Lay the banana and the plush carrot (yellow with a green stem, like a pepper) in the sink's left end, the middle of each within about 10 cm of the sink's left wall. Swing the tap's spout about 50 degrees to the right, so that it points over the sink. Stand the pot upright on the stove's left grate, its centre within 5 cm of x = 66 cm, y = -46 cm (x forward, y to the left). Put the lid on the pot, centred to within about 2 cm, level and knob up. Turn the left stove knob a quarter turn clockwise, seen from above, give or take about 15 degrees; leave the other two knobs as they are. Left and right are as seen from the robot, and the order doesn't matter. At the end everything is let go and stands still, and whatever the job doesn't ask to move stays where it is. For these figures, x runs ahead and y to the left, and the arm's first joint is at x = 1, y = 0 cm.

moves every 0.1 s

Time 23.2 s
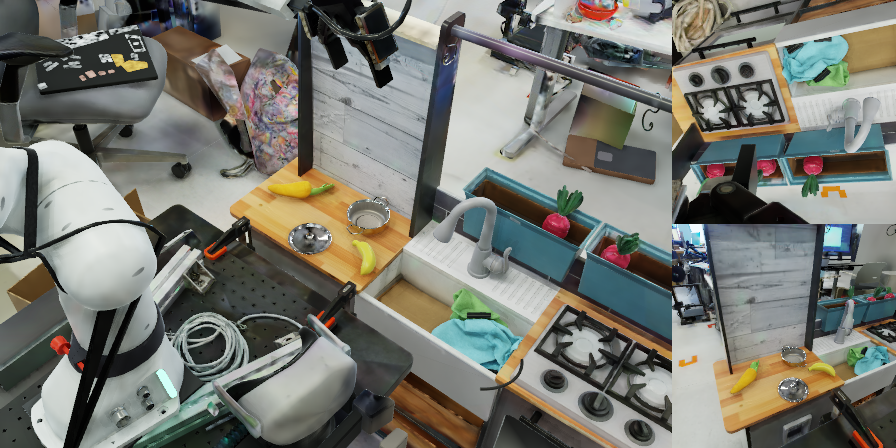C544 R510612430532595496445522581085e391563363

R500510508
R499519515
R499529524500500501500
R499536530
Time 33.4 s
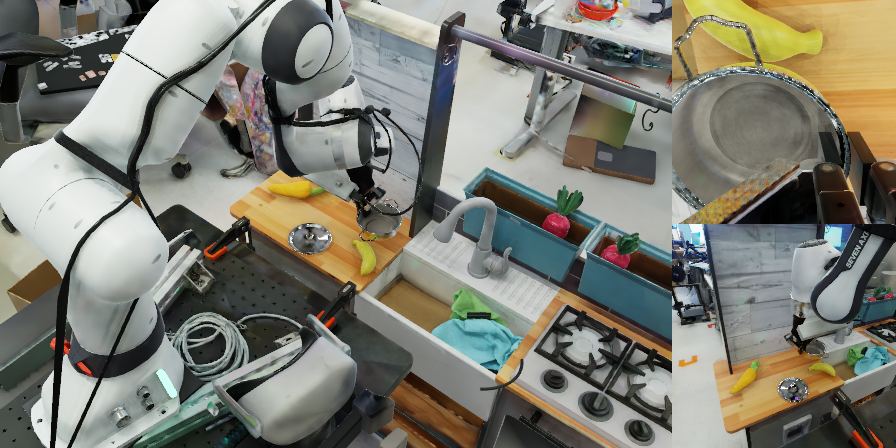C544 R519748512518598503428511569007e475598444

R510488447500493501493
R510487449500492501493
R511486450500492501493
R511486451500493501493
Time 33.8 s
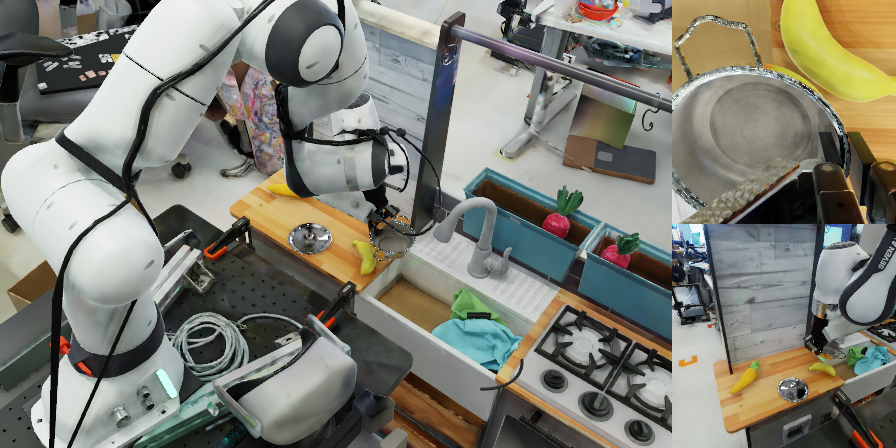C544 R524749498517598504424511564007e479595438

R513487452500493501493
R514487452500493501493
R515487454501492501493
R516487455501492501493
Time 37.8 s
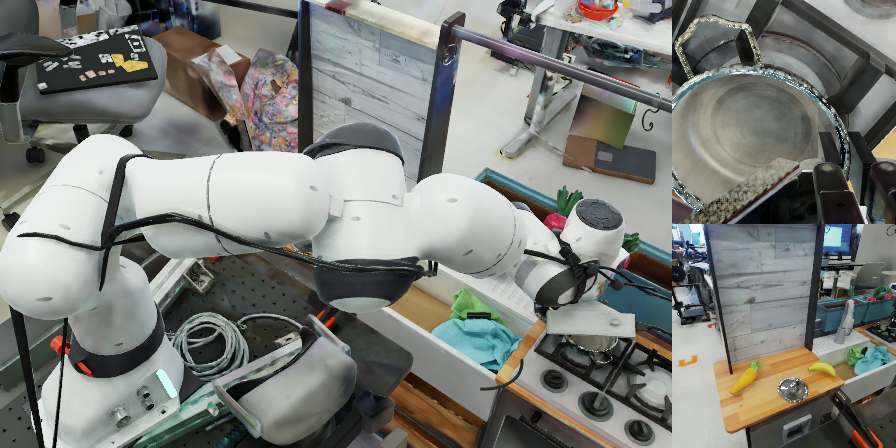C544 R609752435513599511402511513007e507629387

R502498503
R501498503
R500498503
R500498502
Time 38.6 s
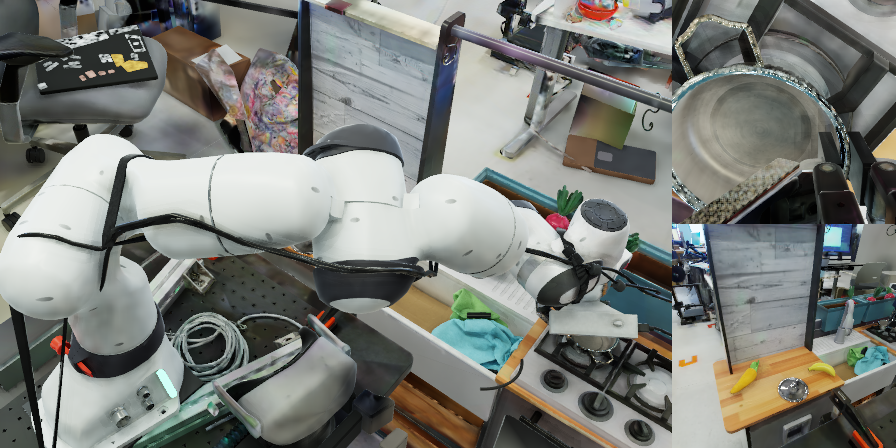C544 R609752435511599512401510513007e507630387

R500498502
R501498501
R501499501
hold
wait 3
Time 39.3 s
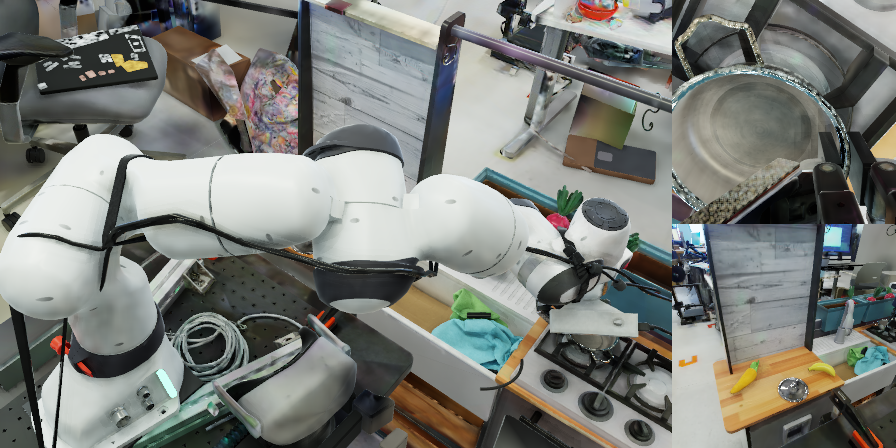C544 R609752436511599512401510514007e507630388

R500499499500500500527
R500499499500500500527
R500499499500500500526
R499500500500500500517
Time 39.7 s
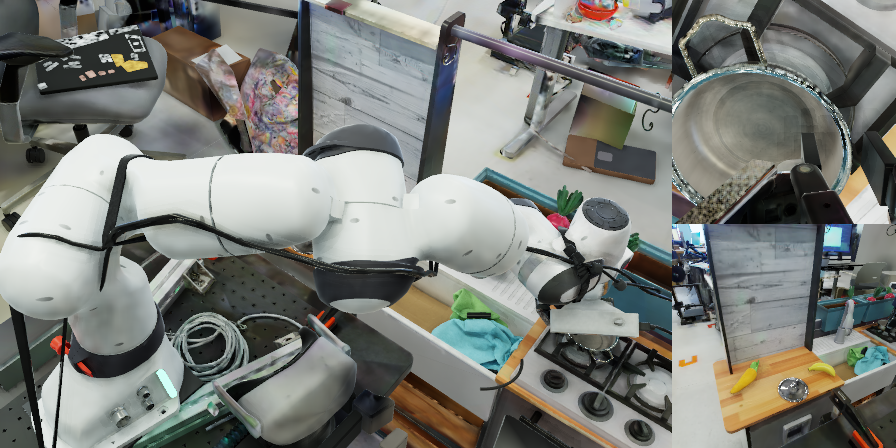C544 R610751436511599512401510514030e507630388

R498486499499500501508
R498472499497500503500
R494466488495500504505
R490464477494500505505
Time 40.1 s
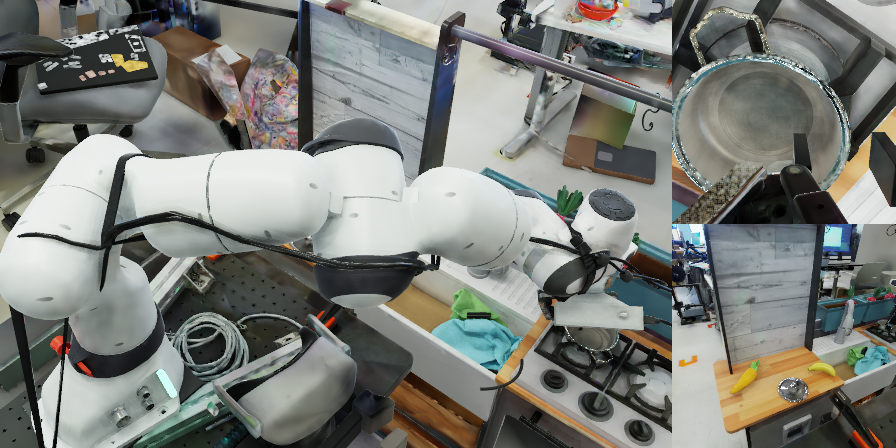C544 R610747435509599511401508513037e507628387

R485475465493500505512
R478488458493499506506
R473499453494499506512
R472504451494499505507
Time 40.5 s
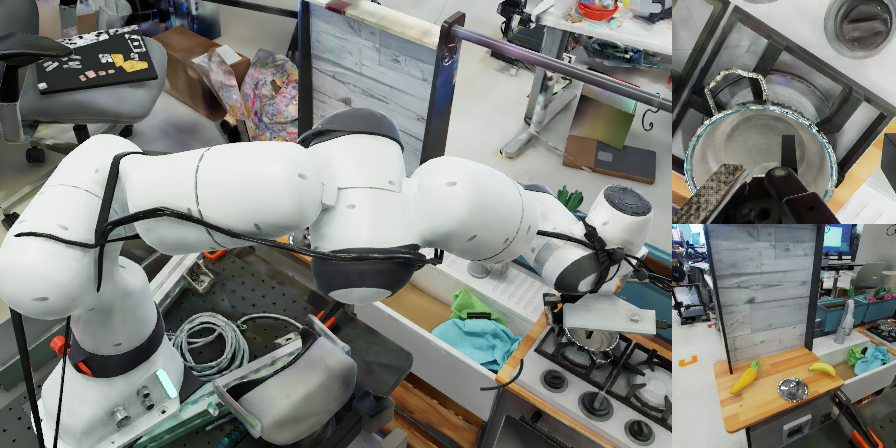C544 R607743426504600506401504513049e506623384

R473510454494500505512
R475511460494500504506
R480508471495499503505
R485510482496499501500
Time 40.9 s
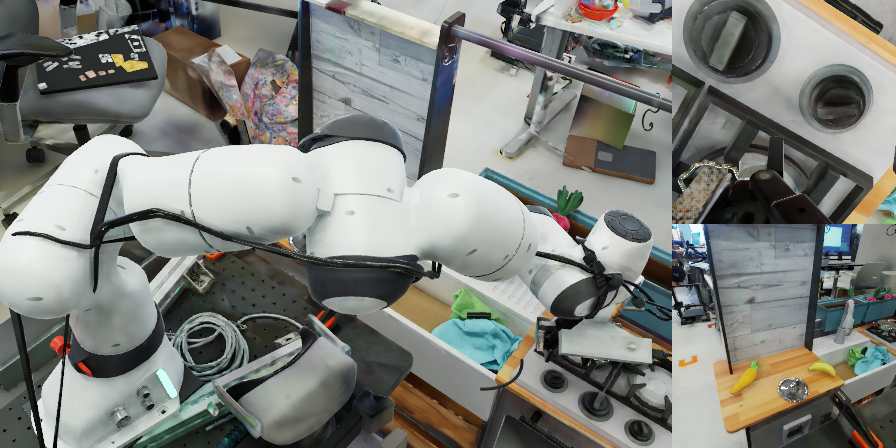C544 R602748416500600503401500513058e506622381

R489511488497499500500
R492512491497499500500
R495512493
R497513495
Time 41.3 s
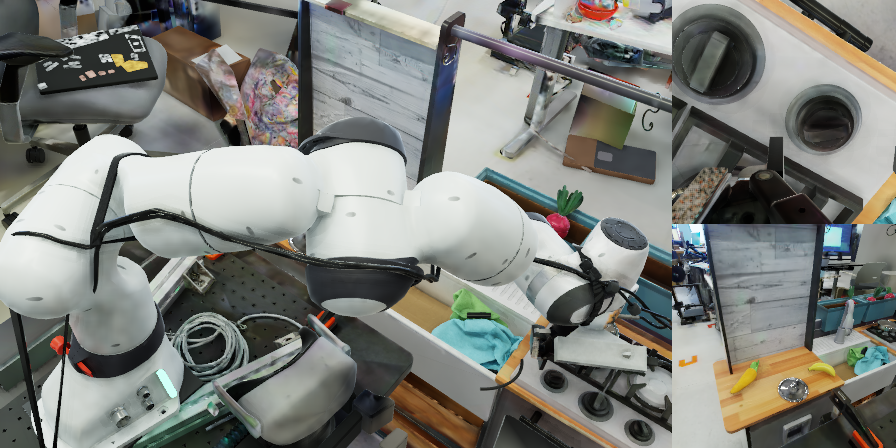C544 R600751414498600502401498512058e506622380

R499513496
R501513496498500497500
R503513497498500497500
R505513497499500497500
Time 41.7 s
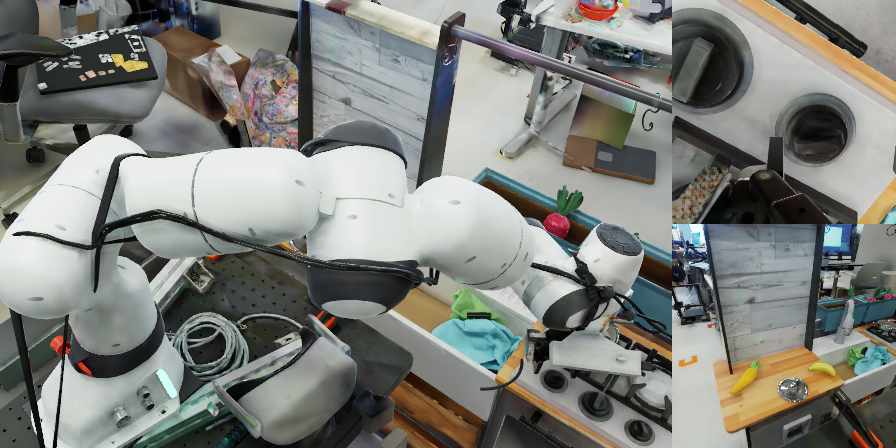C544 R598754414497600501401497512058e506624380

R506511497499500497500
R507508497499500496500
R507506497499500496500
R506504497498500497500
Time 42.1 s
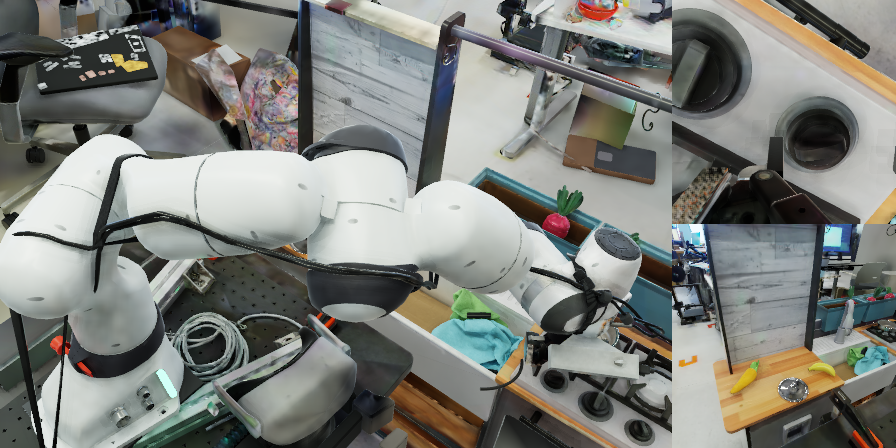C544 R598756414497600502401497512058e506625381

R506503497498500497500
R506503497498500497500
R505502497499500497500
R503502498
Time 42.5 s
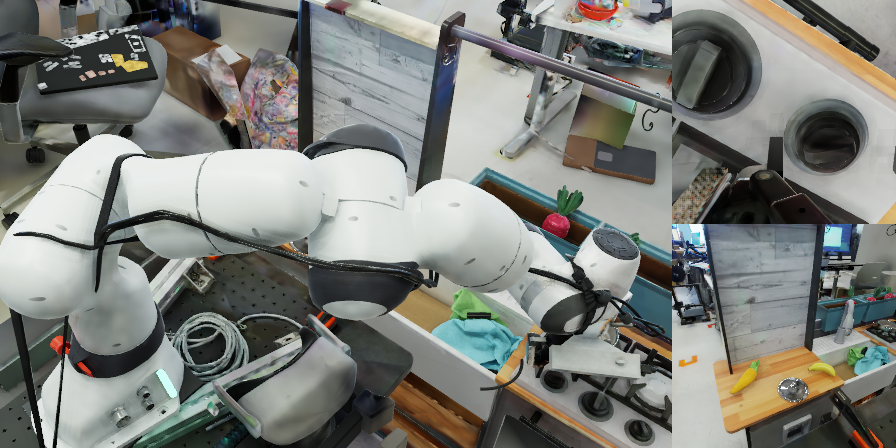C544 R600756413499600501401499512058e506625381

R501501498
hold
hold
hold
hold
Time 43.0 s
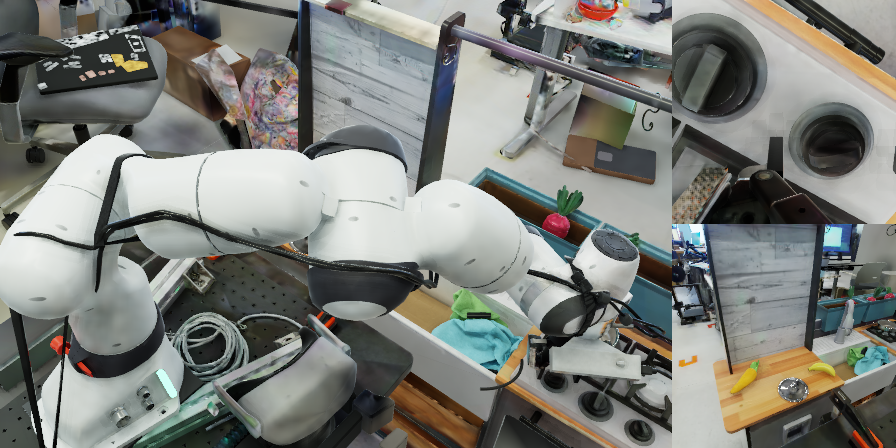C544 R600756413500600501401500512058e506626381

R499501500
R500502501
R500502501500501500460
R500502501500500500460
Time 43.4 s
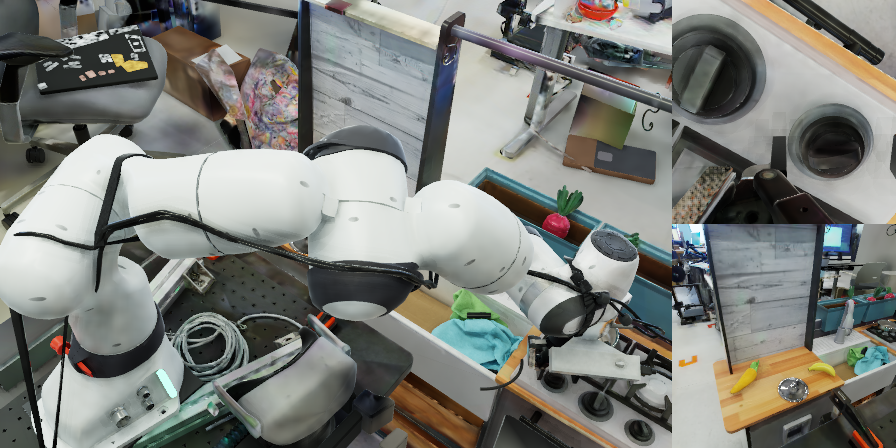C544 R600757413500600500401500512051e506626381

R501501501500500500460
R501501501500500500460
R501500501500500500463
R499501501500501501471
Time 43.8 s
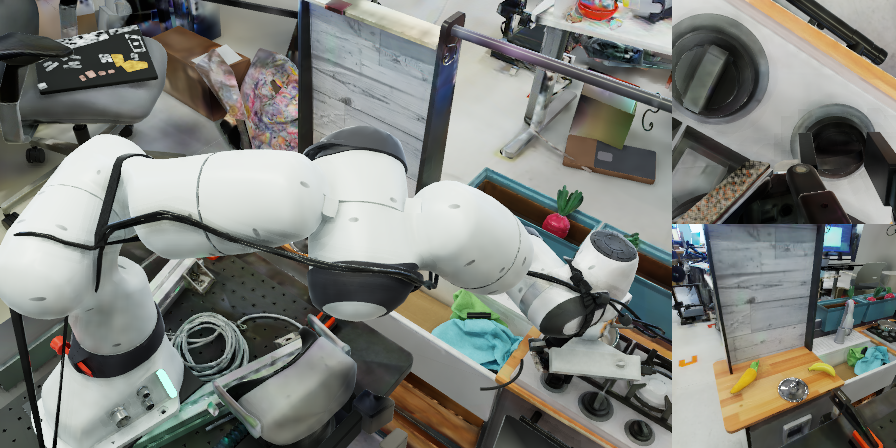C544 R600757413501600500401501512029e506626381

R499501501500509501471
R499501501500517501471
R498501501500527501490
R498501501500535501490
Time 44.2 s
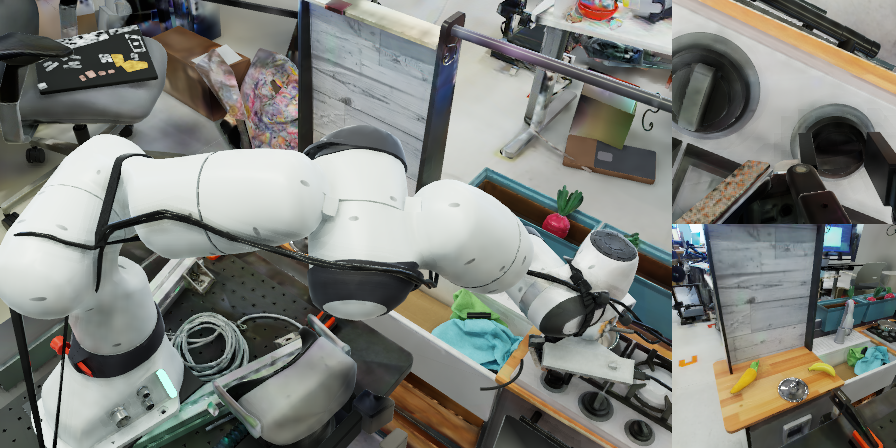C544 R600757413500600500404500529029e506626382

R498501501500539501490
R498501501500541500490
R498501501500542500490
R499501501500543500490
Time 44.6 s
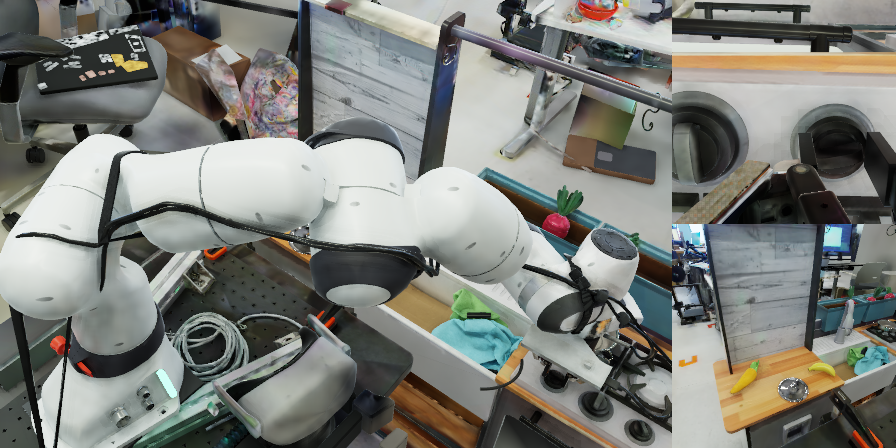C544 R600757413499600499424500565029e506625385

R499501502500543499490
R499501501501543499490
R499501501501543499490
R500501501500542498490
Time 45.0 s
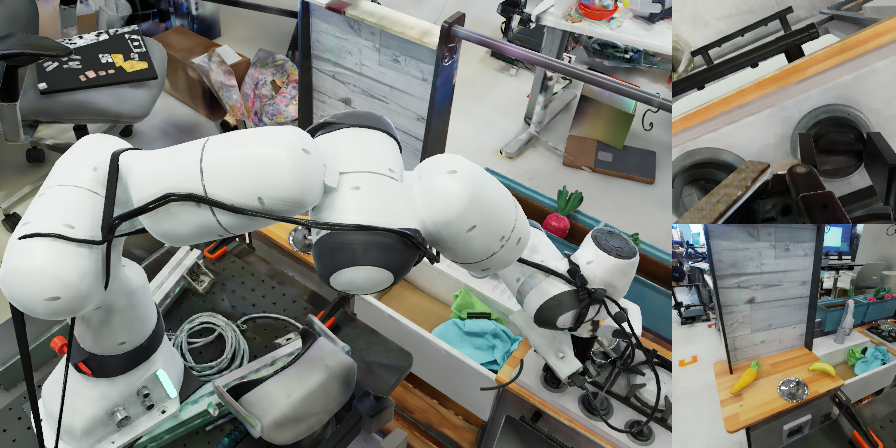C544 R600757413499600499459500591029e506624388

R500501501500542498490
R500501501500543498490
R500501501500537498490
R500501501500531499490
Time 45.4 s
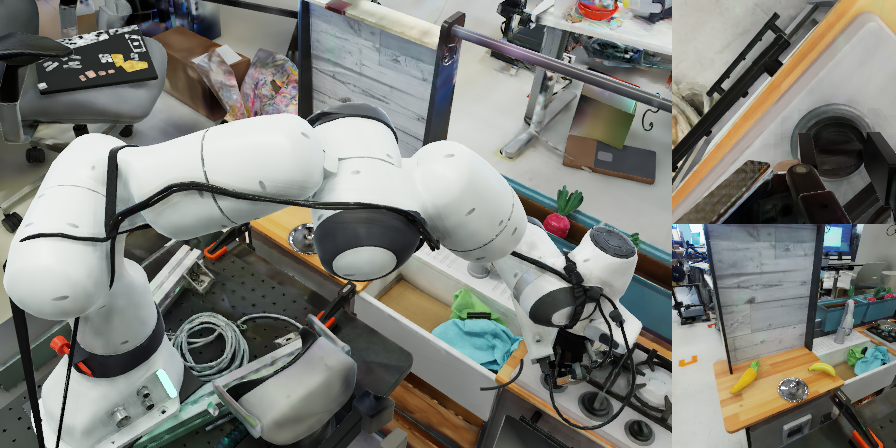C544 R600757413499600499498501600029e506623392

R500501500500520499490
R500501500501512499490
R500501499501506499490
R500501499501503499490
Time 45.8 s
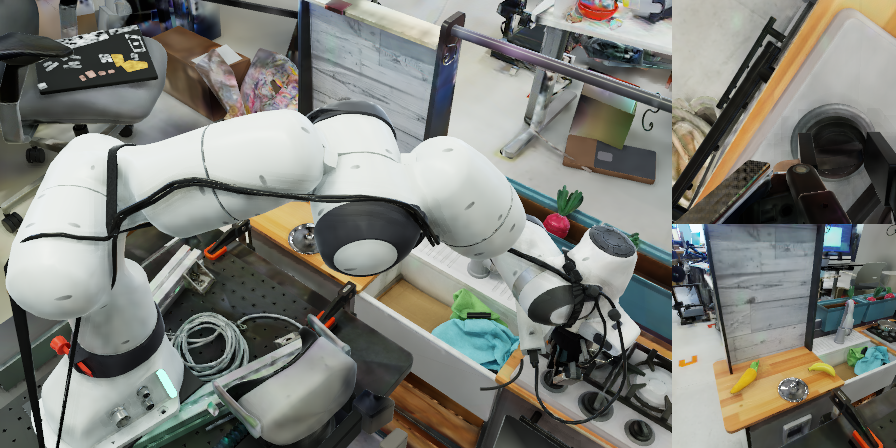C544 R600757413499600499511501599029e506622393

hold
hold
hold
hold
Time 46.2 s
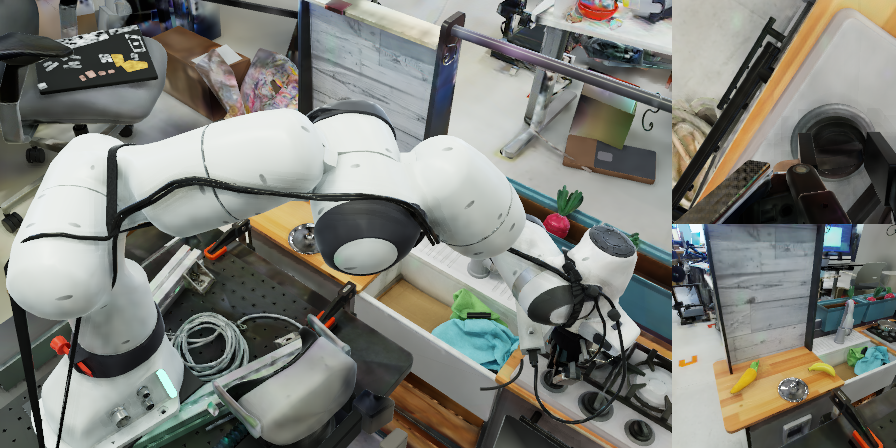C544 R600757413499600499511501599029e506622393

hold
R500501499501501499521
R500500499501501499521
R500500499501501499521
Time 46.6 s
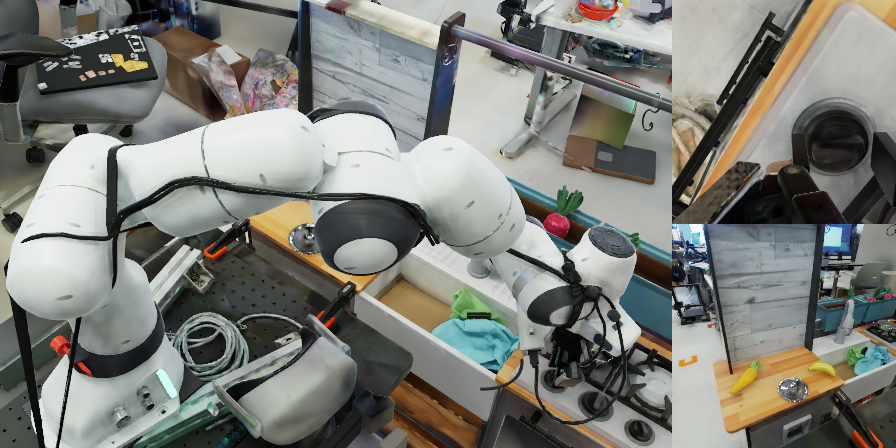C544 R601757413500600499512501599040e506622393

R497501500501501500514
R495484502501499500506
R495467503500497499500
R491452510500495499500
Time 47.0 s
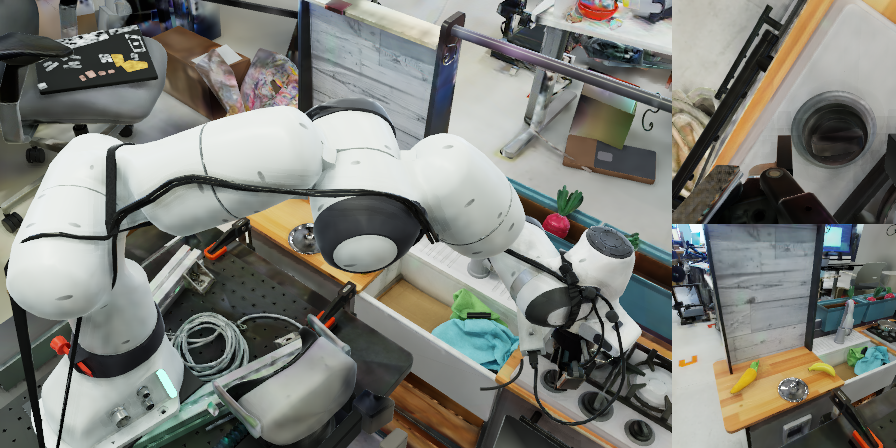C544 R602754413503600500512500599050e506620393

R485441517500493499500
R478444525500492499500
R472450531500492499500
R468458534500492499500
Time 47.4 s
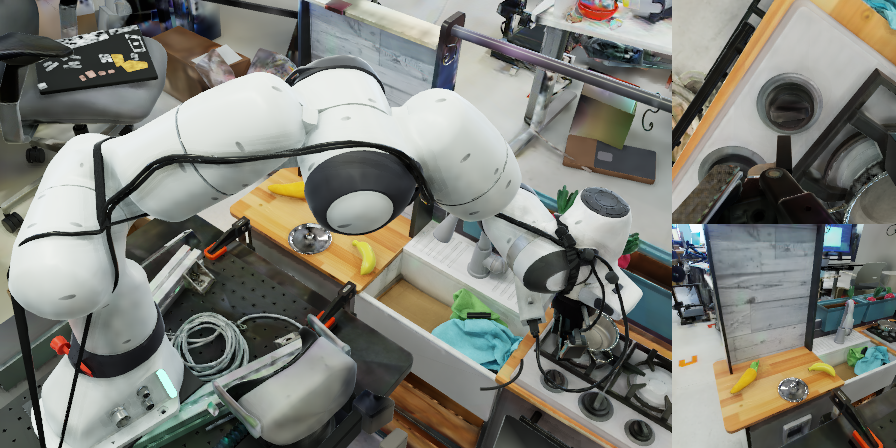C544 R600740421506600500507499600050e503607396

R467463534500493499500
R467465533500494499500
R469465532500494499500
R470465532499494498500
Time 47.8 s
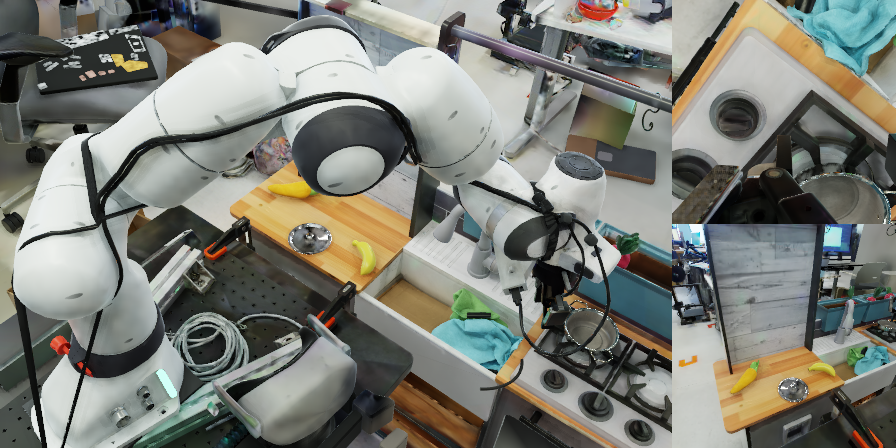C544 R593732432508600501501498600050e498598400

R470465532499494498500
R470465533499494498500
R470465533499494498500
R470466532498494498500
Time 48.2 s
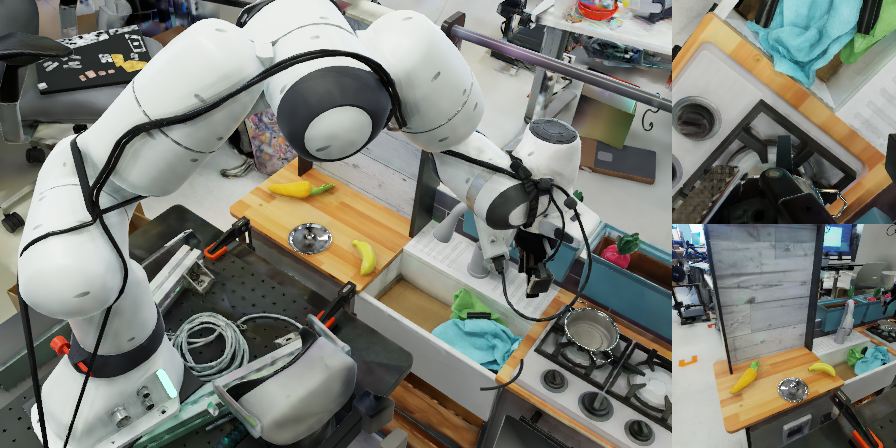C544 R587724443511599502496498600050e494590403

R471467532498494498500
R471468532498494497500
R471468533499494497500
R470469532499494497500
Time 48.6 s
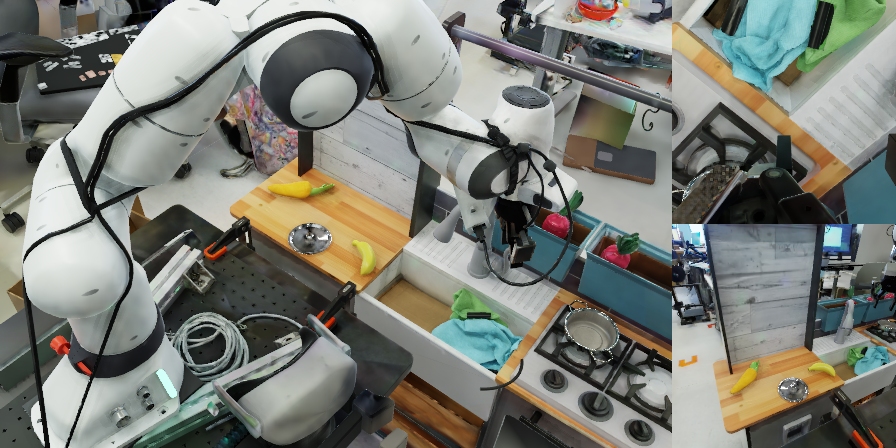C544 R580717454513599503492498600050e488583407

R470470532499494497500
R470470532498494497500
R471471532498494497500
R471471533498494497500
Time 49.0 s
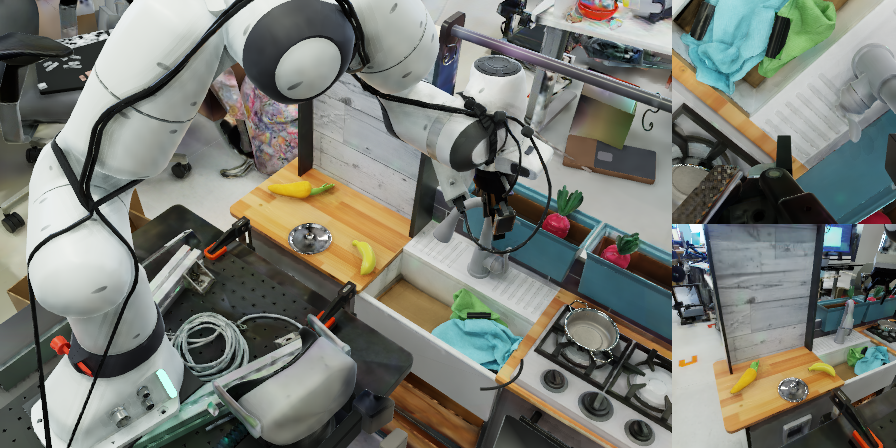C544 R573710465516599504487498599050e483578410

R471471533498494497500
R471473533498494497500
R471474533498493496500
R477489528498494497505
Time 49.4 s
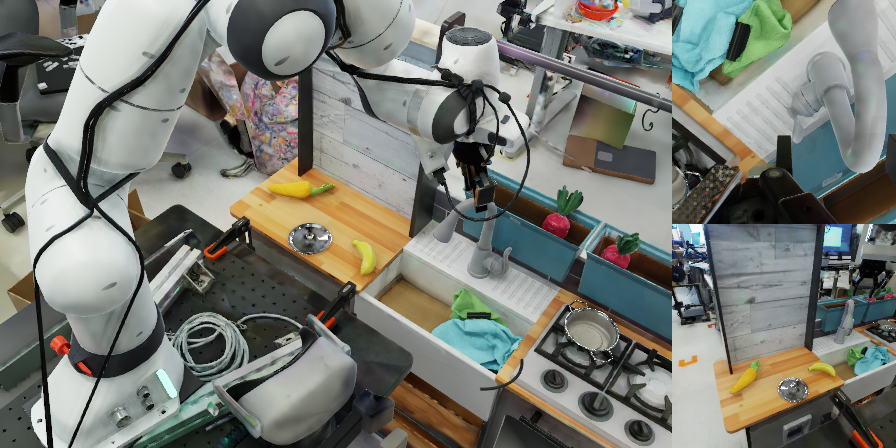C544 R566704476519598505482499598051e478574414

R483503523498495497505
R491507513499496498500
R499515506499497499500
R505519501
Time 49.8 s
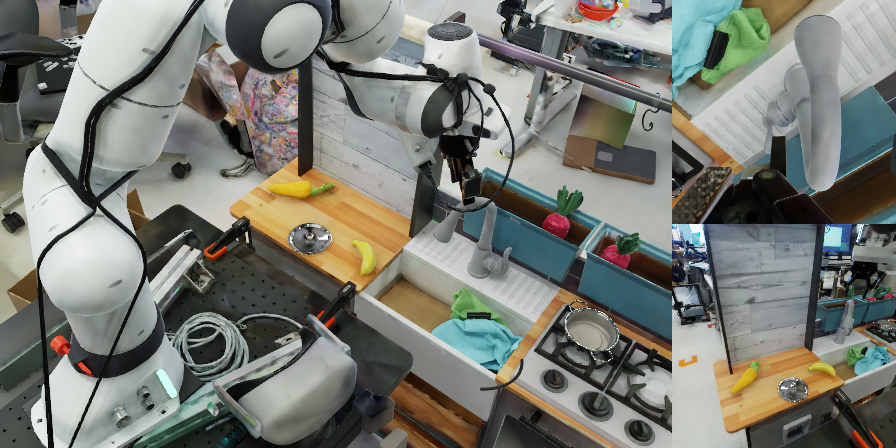C544 R562706481519598505480499598056e477575416

R508521501
R508518502
R508515505
R509512506
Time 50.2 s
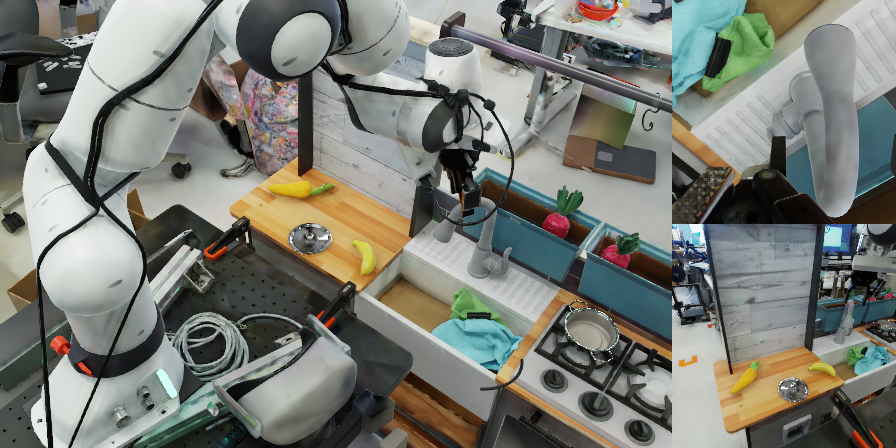C544 R562711479519598505479499598056e479577417

R509510507
R509509507
R509509507
R509509506
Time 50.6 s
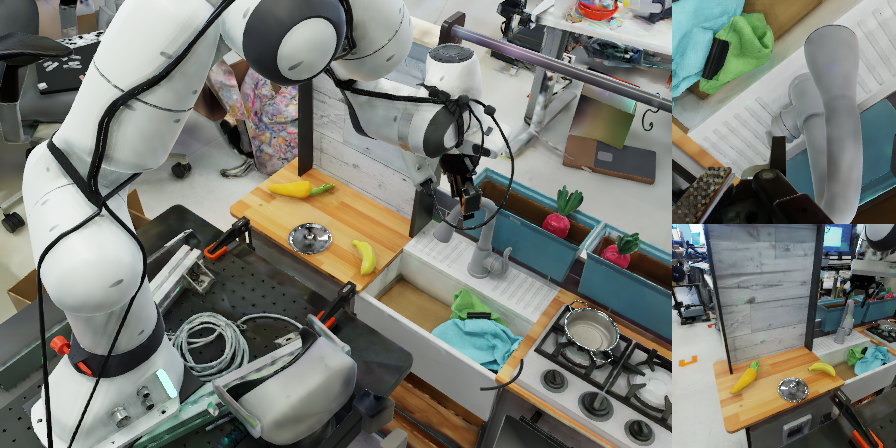C544 R562714480519598505479499598056e480579418

R508507506
R508504506
R507502506
R507500506
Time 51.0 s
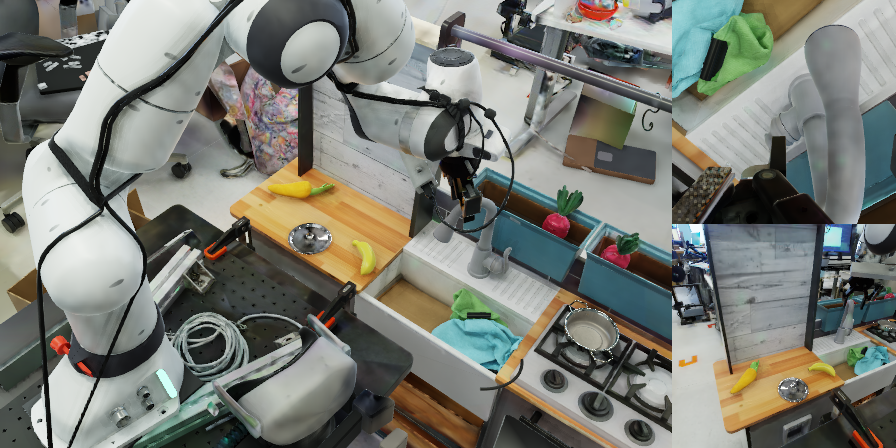C544 R563715480519598505479499598056e481580418

R507500505498499498460
R506500505498499498460
R505501504498499499460
R503502503499499500460
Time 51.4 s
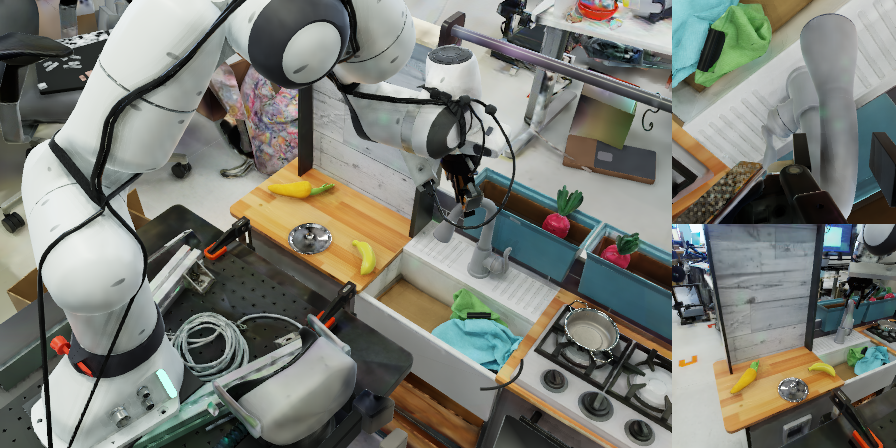C544 R564715482521598505478500598030e481581419

R502501500499500500466
R500501498499500501475
R500500498499500500479
R500500499499500500479
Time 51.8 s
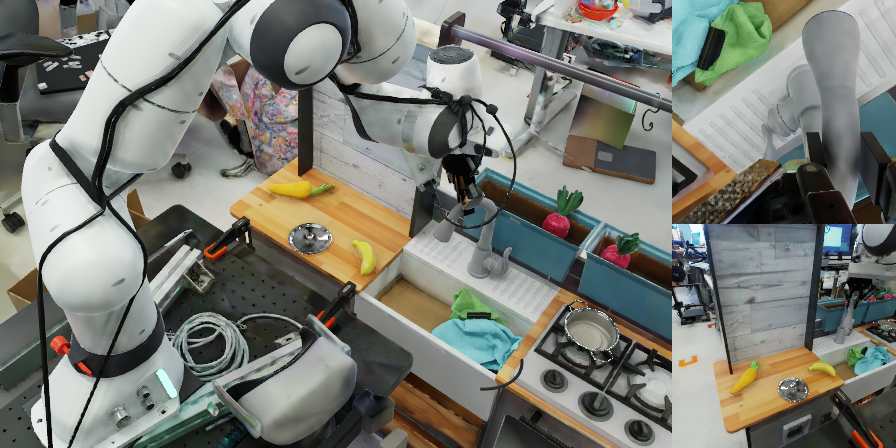C544 R565715482521598504479500598021e482581419

R500500499499499500479
R500500497500494500490
R501500495500489500490
R503500492500481500490
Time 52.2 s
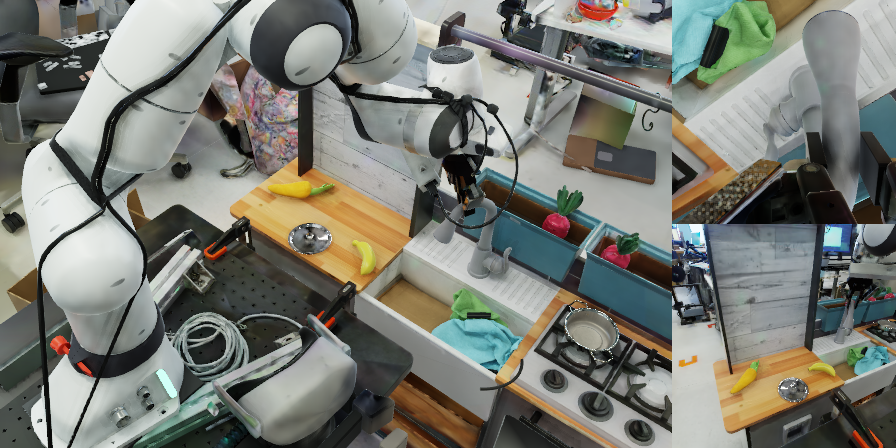C544 R565715481520598504475501597021e482581418

R504500489501475501490
R505500488501472500490
R506500489502471500490
R506500490502470500490
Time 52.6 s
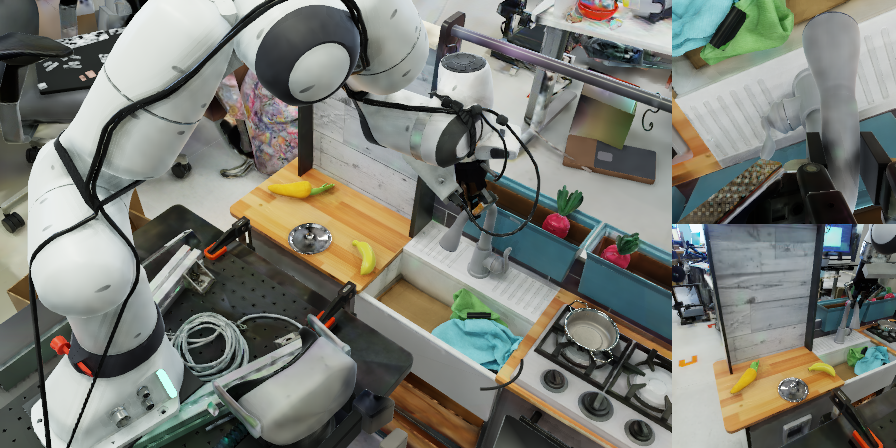C544 R566715478518598507455502589020e484581413

R507500490503470500490
R507500491503470500490
R507500493503472500490
R505500495502479500490
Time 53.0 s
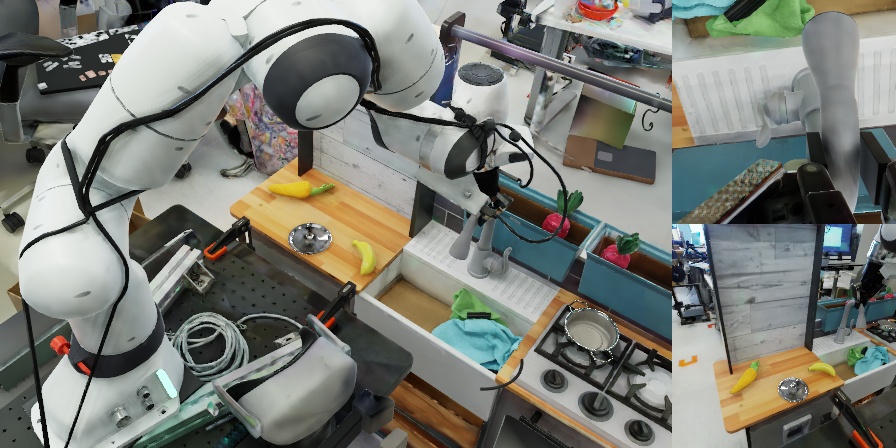C544 R569715474515598513430502571020e488583406

R504500497502481500490
R505500497502481501490
R505500497502480501490
R505500497502480501490
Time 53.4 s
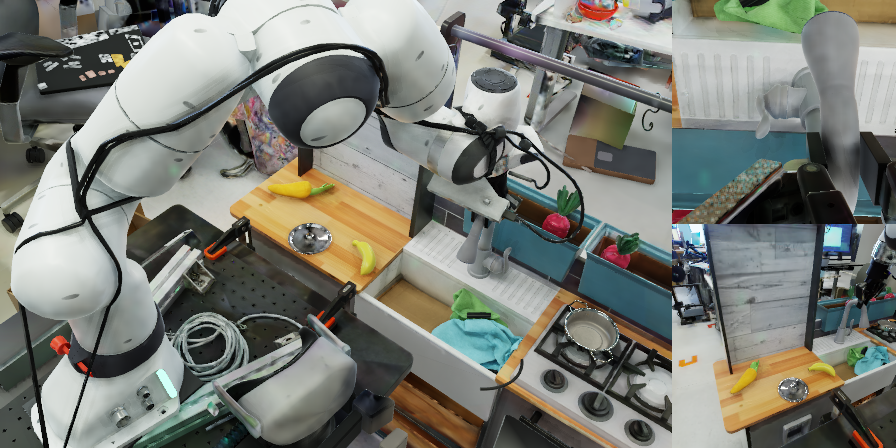C544 R571715473513598516418501558020e490584402

R504500498501482501490
R502500499501487501490
R500500500501492501490
R499500501502495501490
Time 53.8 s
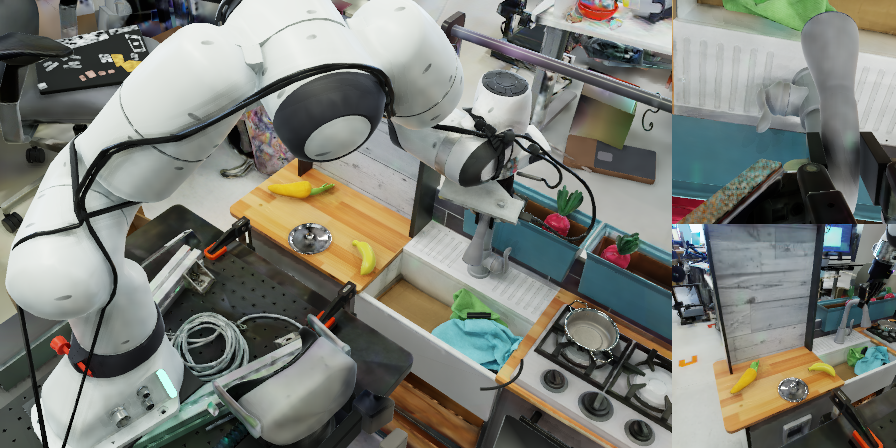C544 R572715472511598517413501549020e492586399

R498500502502496501490
R498500502502497501490
R497500502502497501490
R497500502
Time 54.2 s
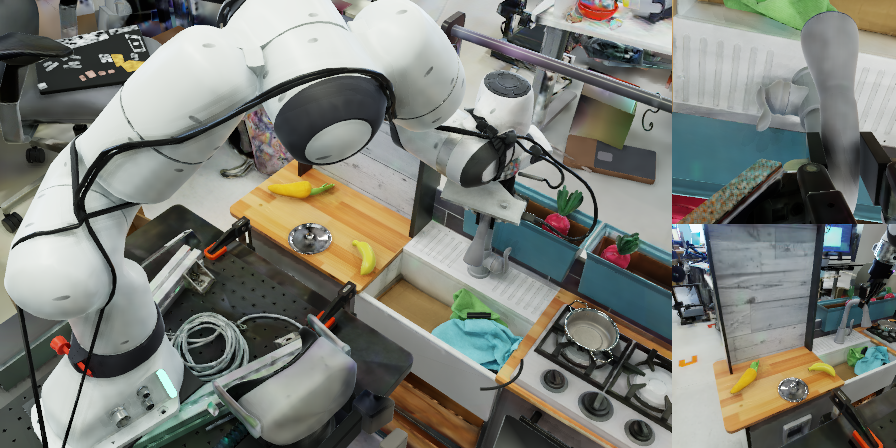C544 R572715472510598517412501547020e492586398

R497500502
R497500502
R496500502
R496500502
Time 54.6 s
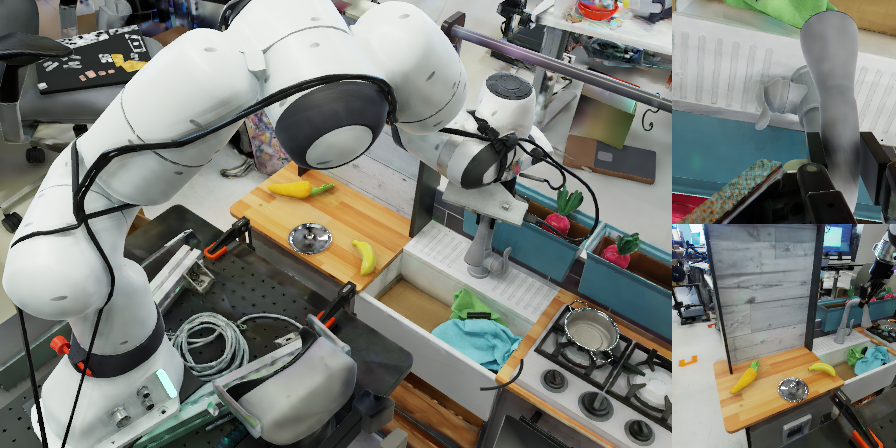C544 R573715472510598518411500546020e492587397

R496500502
R496500502
R496499502500500500535
R496499502500500500535
R496499502500500500534
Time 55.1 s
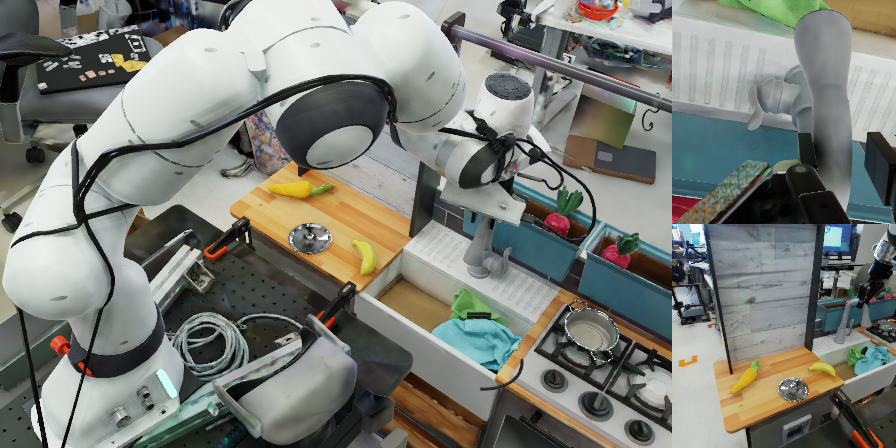C544 R571716473509598519411499546033e492587398

R501498499500500499526
R498485489498498499517
R493473480497495499509
R484464474496492499500
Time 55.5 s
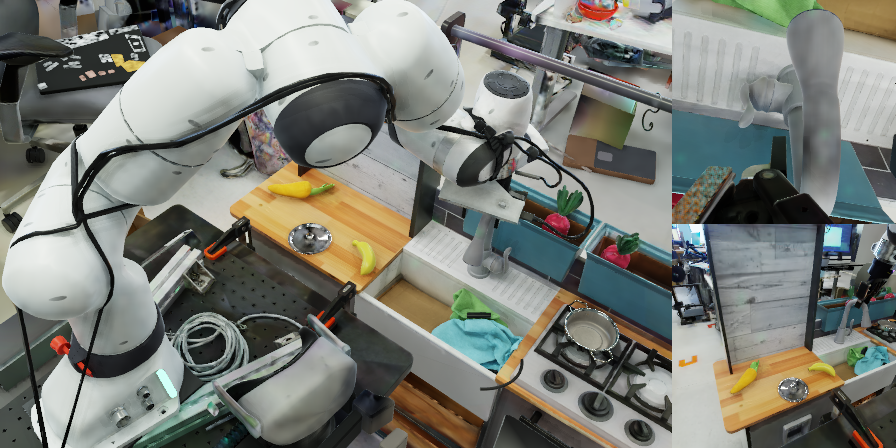C544 R570715473508598519410499544055e492586397

R476457469495489499500
R466470475493487499500
R459485483493486500500
R457504495493487500500
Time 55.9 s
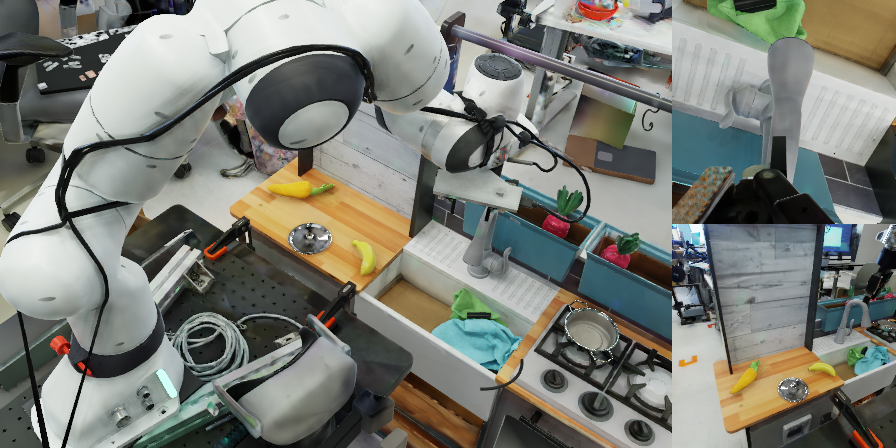C544 R561707469505599516405500531055e486578394

R460517504494489500500
R467524508494490499500
R473527510495490497500
R478529513496491496505
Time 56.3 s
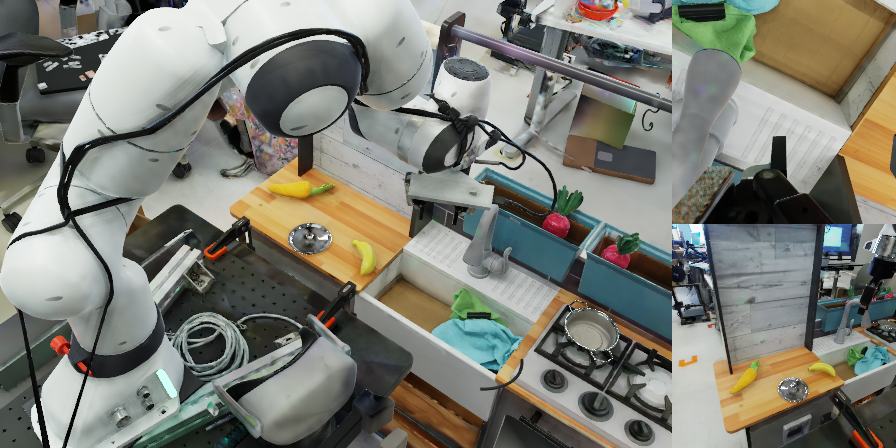C544 R548714473501599512402498518056e485577398

R480531515496492496505
R480532516497492497505
R480532517497493497500
R481532518497493497500
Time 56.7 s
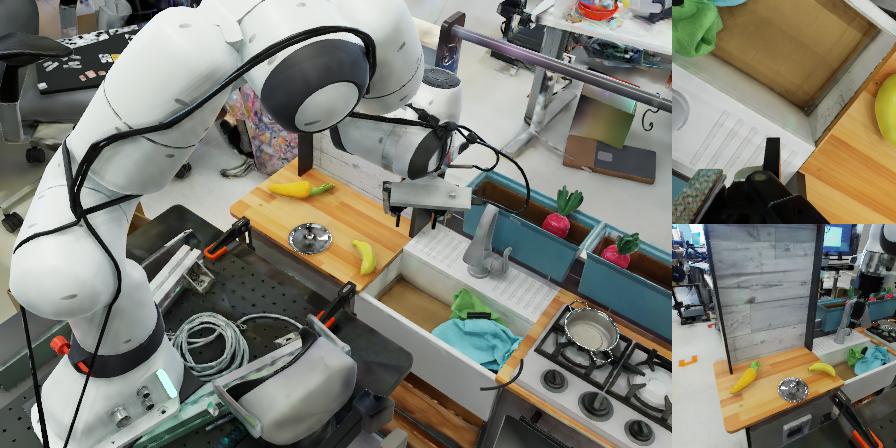C544 R538724478499600508400498507061e487581404

R481532518497493497500
R482532519497493497500
R483532520498493496500
R484533521498493496500
